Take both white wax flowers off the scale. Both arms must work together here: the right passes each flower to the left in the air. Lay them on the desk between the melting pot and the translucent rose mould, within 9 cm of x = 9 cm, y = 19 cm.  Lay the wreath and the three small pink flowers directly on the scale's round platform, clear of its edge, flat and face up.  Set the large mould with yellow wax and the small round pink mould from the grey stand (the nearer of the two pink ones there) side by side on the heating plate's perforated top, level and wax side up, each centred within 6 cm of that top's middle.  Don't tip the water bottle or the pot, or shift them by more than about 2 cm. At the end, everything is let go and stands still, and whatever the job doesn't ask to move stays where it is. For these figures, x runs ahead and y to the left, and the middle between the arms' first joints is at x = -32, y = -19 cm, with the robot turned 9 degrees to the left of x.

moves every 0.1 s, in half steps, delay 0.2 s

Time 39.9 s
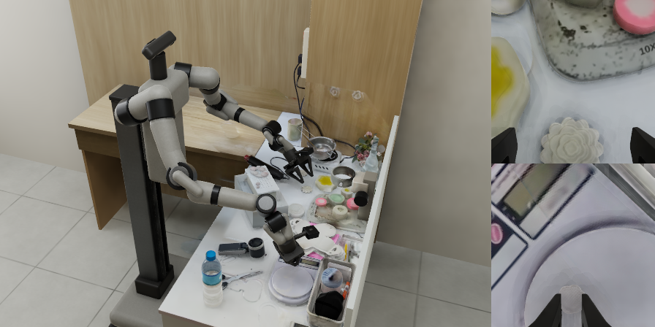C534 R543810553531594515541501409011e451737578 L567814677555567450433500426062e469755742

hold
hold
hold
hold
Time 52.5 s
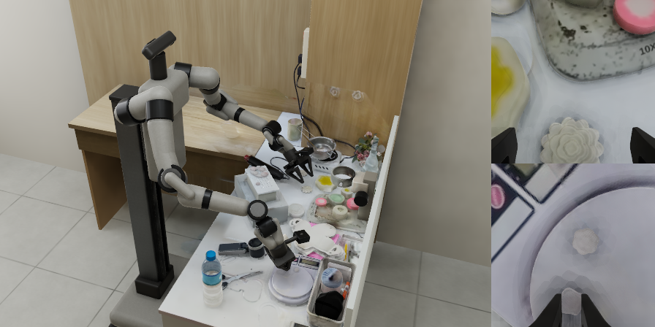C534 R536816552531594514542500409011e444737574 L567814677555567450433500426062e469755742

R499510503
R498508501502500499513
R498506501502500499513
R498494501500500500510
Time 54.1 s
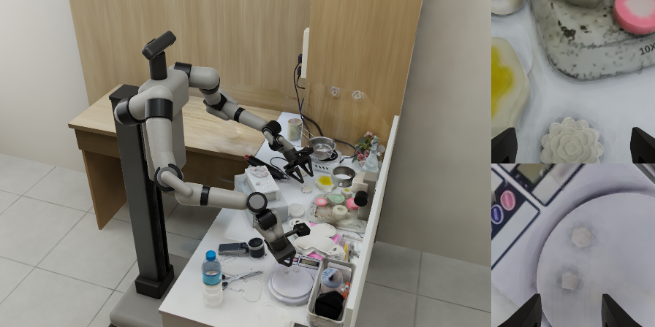C534 R536807552532594514542499409034e442735571 L567814677555567450433500426062e469755742

hold
hold
hold
hold
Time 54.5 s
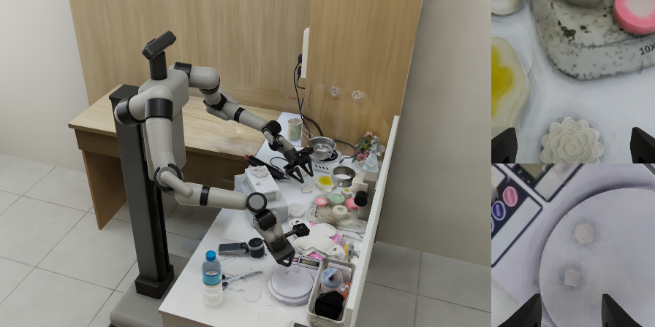C534 R536808552531594514542500409034e442735571 L567814677555567450433500426062e469757740

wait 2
L502502495500498500500e501506491
L509504478500490500500e500522472
L513506455499482498500e498542443
L516502428497476499500e499554417
L514494410498472501500e501554397
L514482403498472501500e504546388
L512470406497478499500e505534392
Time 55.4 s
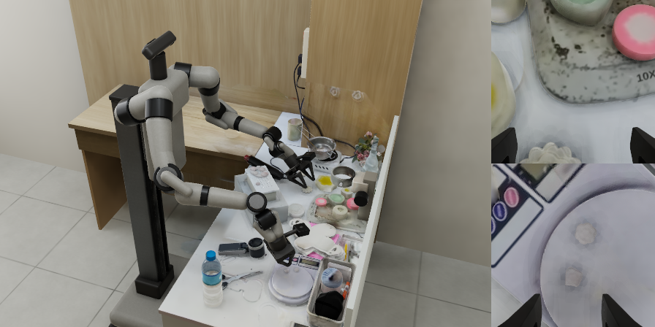C534 R536808552531594514542500409034e442734571 L569815667562568460446501416062e469764728

L510470424498482501500e506520411
L505480449498488501500e504510441
L502490476e503504473
L500500494
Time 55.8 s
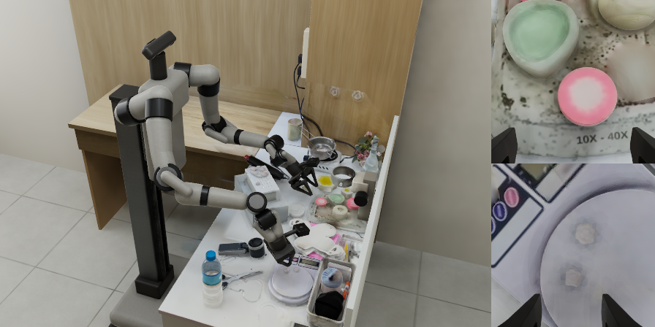C534 R536808552531594514542500409034e442734571 L571809651567567467457499410062e469769712

L500504504
L500504504
L499504503
hold
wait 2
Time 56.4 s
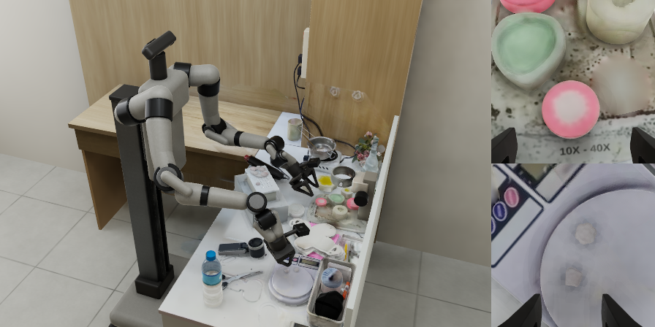C534 R536808552531594514542500409034e442734571 L571809651567567467457499410062e469769709

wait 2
R513490519500492496500e502498499
R540462573501464491500e506486498
R565426653501428485500e514472497
R560398721499396481500e521460499
R516394758499378485500e520452497
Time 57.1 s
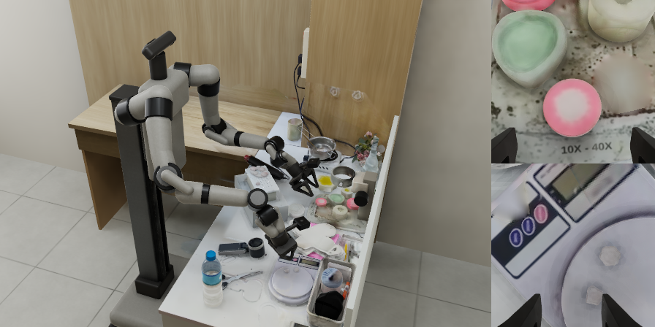C534 R541802567530593523562500422034e443731570 L571809651567567468457499410062e469769709

R452412758495372493500e518448498
R397436725489374500500e514448497
R370454674487388505500e510452498
R379470612487414505500e506460498
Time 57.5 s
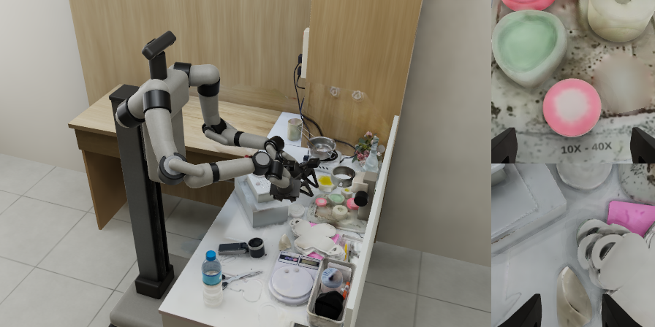C534 R533785621504592540600496500034e446723570 L571809651567567468457499410062e469769709

R423482556490448502500e502474499
R473494512494480500500e499488498
R500500494
R506500493
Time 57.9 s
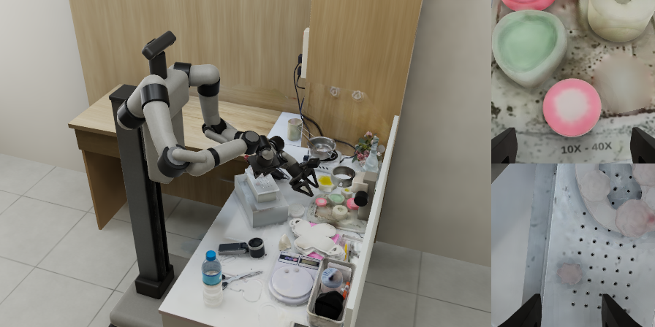C534 R514780638485593532591500541034e447717570 L571809651567567468457499410062e469769709

R504500494
R505500496
R505500496
R503500497
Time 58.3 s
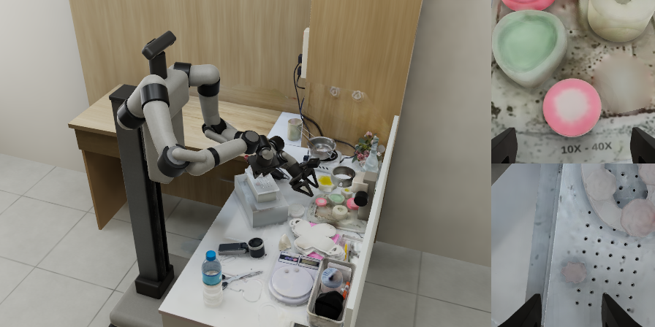C534 R514781637485594532591501541034e447717570 L571809651567567468457499410062e469769709

hold
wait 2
R501508502 L508508497
R500518504 L515518494
R497524510 L518522491
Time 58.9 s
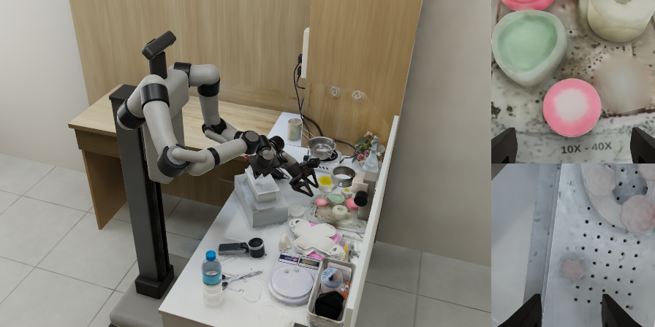C534 R515781637486594531591500541034e447717570 L571811651566568469457500410062e470769709

R495526515 L520512484e499506462
R492528520503498501496 L519512482e496506459
R494528517e507504506 L520514484
R494526517e507504506 L516522486
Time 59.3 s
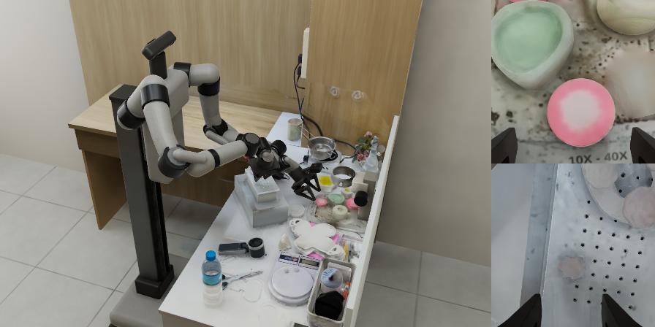C534 R515784636486594530591500541033e448718571 L575814650567568469458501409062e471769705

R493524515 L520518491
R499514515 L522504490e506498475
R499516513 L518500491e499500475
R497516514 L511500494
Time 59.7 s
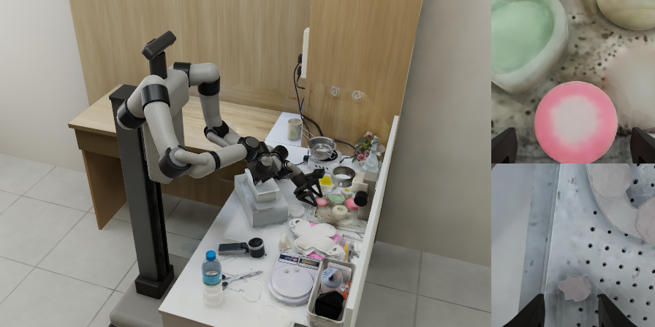C534 R514789638486594530591500541030e448719572 L577820649566569470457501410062e472769701

R494514513 L506502493
R494510513502500499494 L508500497497500499472
R495508510502500499494 L508500497497500499472
R495508510503500501484 L505502502498500501484
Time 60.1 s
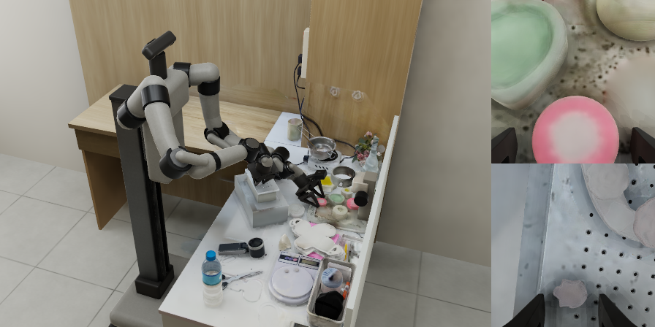C534 R514790638486594530591500541028e448720572 L578821648566568469457501410050e472769699

R496506508503500501487 L505498502498500501492
R497504510503500501493 L503500503498500501491e495502491
R497504510 L503500501497500499491e493504492
R497504510 L502498499
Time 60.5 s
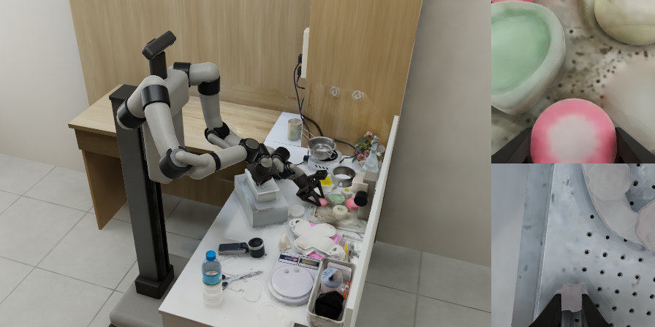C534 R514791638486594530591500541011e448720572 L579820648567568469457501410044e473769698

R498504507 L499500496
R497492503 L496488500
R498480501 L492478503
R498470501 L491470505
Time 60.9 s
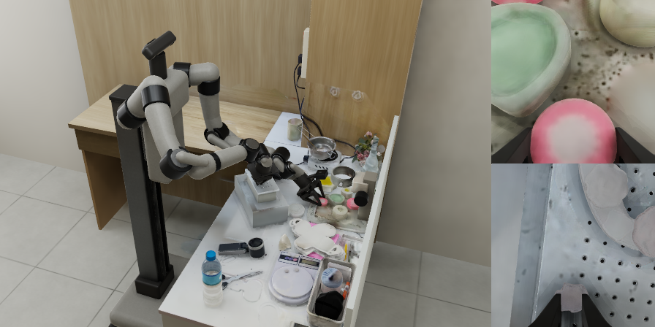C534 R514791639486594531591500542011e449720572 L579820648567567469457500410044e472769698

R500466496 L490474508
R504464492 L488478507
R503466490 L488476507
R500466494 L490472508e483508495
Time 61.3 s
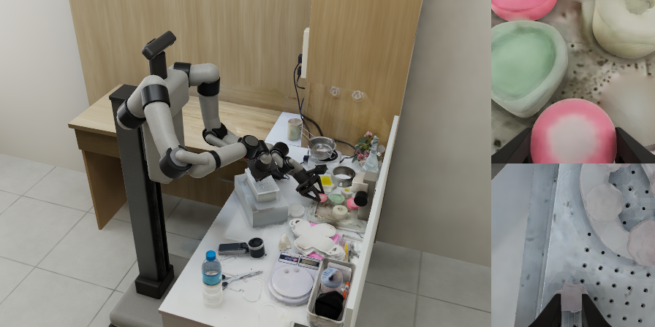C534 R514786640486594532591500542011e448719572 L577814648567567467457499410044e470770699

R502464493 L490472508e483508494
R504476492 L491486505
R502488493e501482497 L499494503
R500496494e501484497
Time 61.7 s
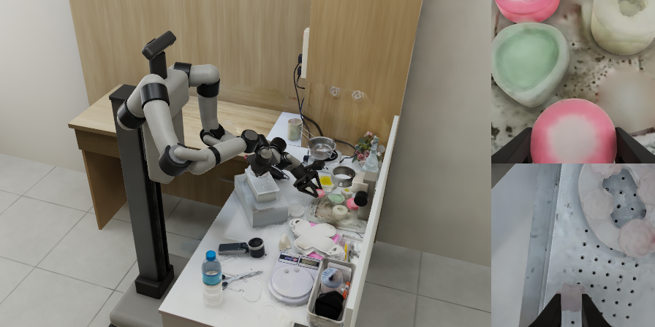C534 R514781640486594532591499542011e448716571 L575810649567567468457500410044e468771699

R500496494
R502496493
R500496496
R500498496
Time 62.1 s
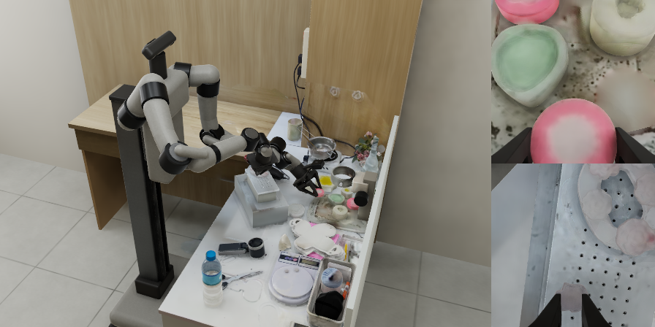C534 R514780640485594532591500542011e449715571 L575810649567567468457500410044e468771699

hold
hold
hold
hold
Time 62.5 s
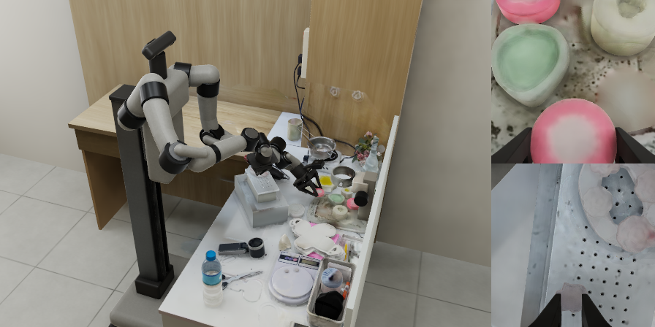C534 R514780640485594532591500542011e448715571 L575810650567567468457500410044e467771699

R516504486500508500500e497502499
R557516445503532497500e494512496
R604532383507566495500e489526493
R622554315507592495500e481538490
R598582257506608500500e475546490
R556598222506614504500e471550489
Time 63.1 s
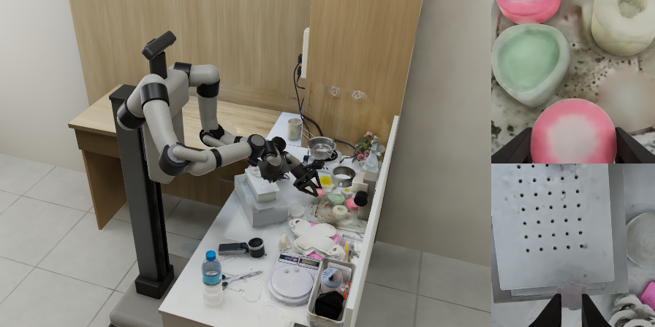C534 R533783619504593537600495503011e447718570 L575810650567567468457500410044e467771699

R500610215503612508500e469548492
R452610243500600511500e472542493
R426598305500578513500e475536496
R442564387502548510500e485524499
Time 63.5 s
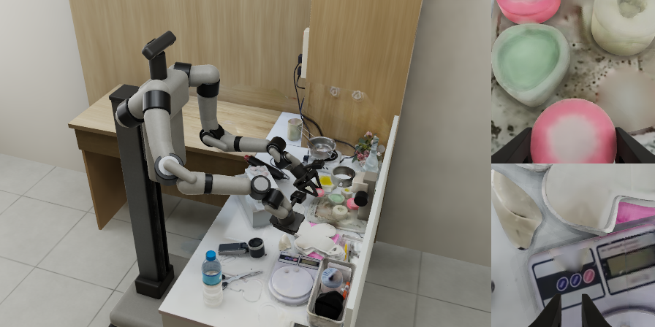C534 R538801562528593525573497432011e442725568 L575810650567567468457500410044e467771699

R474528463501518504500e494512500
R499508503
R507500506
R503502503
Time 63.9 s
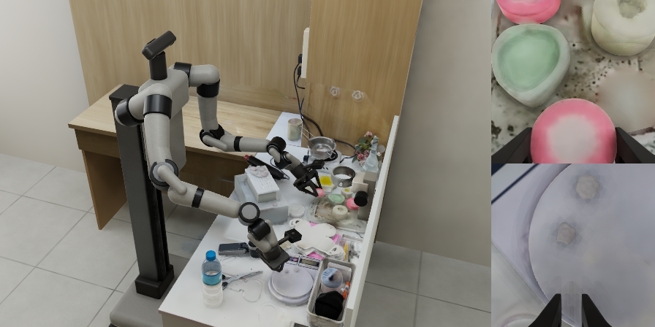C534 R530810547528594519557500418011e439728567 L575810650567567468457500410044e467771699

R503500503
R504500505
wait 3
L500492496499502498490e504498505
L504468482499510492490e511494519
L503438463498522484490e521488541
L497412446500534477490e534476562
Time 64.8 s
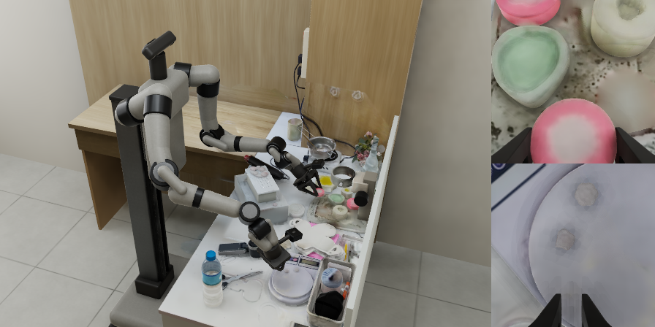C534 R530810547528594519557500418011e440729568 L575809649567566467456500410044e469770702

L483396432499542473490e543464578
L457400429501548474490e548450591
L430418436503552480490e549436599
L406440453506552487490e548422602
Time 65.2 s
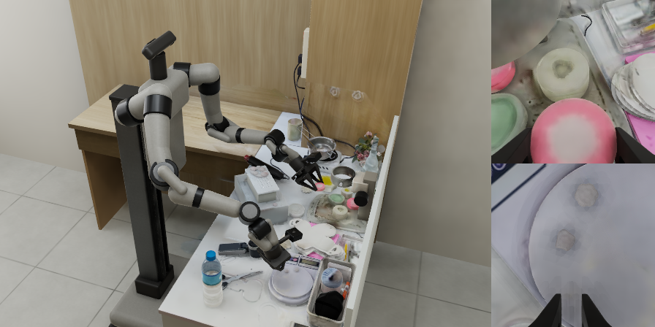C534 R530809547528594519557500418011e440729568 L570790634564555447433507426044e475764714

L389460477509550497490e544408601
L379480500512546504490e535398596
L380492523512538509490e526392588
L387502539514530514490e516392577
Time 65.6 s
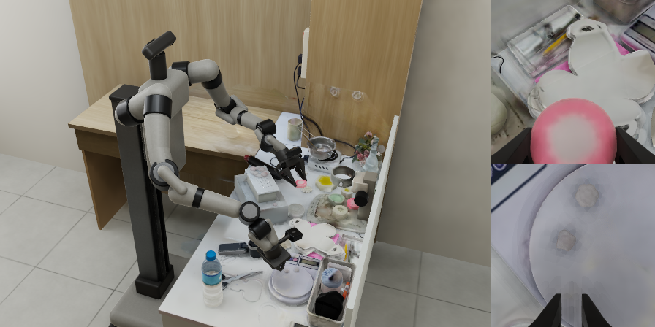C534 R530810547528594519557500418011e440729568 L547781626542556429411510456044e483749732

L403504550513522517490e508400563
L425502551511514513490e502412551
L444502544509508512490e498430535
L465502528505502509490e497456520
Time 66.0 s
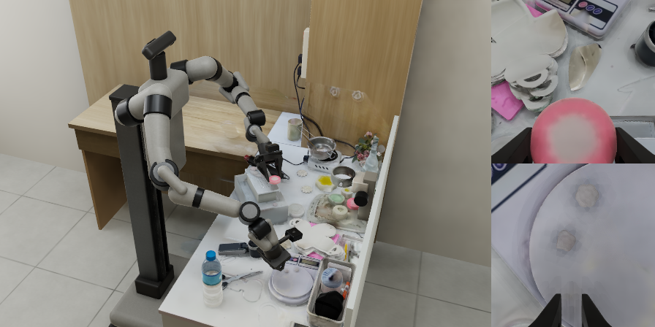C534 R530810547528594519557500418011e440729568 L525781634522565427404503474044e485732745

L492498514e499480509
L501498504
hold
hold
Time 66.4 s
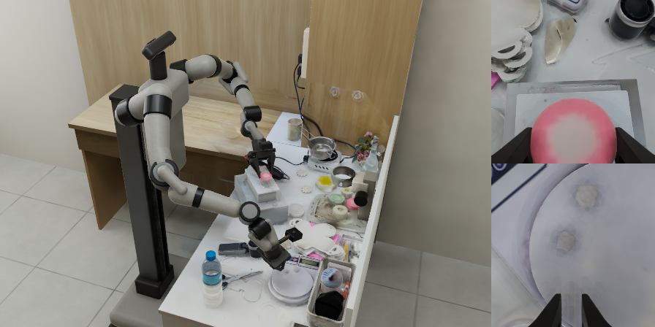C534 R530810547528594519557500418011e440729568 L521782637518568429403499475044e485725748

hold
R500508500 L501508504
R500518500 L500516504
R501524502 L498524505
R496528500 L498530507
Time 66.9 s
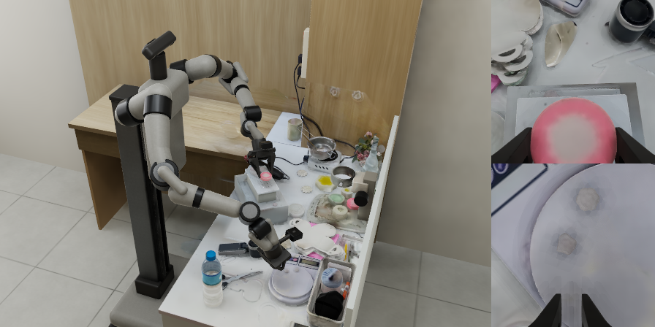C534 R532810548529593520557500418011e440729568 L521781636518567428403500475044e485725748

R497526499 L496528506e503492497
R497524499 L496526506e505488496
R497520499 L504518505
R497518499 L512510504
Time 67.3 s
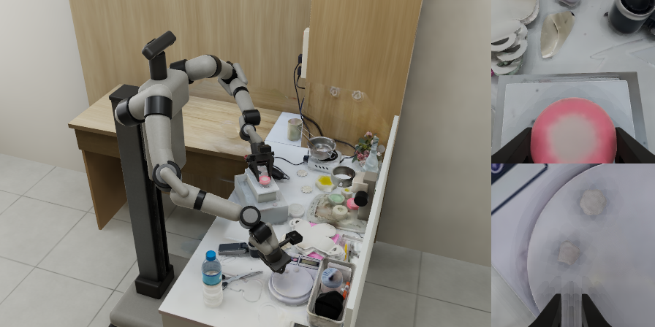C534 R531815548529594520557500418011e441731570 L518788638516568428403497475044e485725748

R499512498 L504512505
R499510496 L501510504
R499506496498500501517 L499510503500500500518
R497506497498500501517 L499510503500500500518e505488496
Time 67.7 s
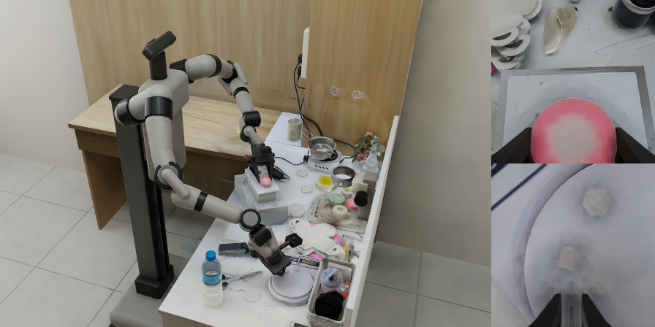C534 R531817549529594520557500418011e442733571 L521788638519568429403500475044e485724748

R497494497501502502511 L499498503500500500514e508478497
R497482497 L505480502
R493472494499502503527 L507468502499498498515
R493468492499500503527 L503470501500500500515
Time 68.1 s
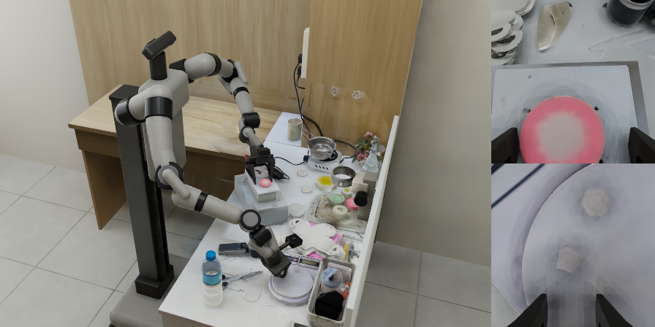C534 R532817549529593520557500418027e442732570 L520788638518567428403499475060e486722748

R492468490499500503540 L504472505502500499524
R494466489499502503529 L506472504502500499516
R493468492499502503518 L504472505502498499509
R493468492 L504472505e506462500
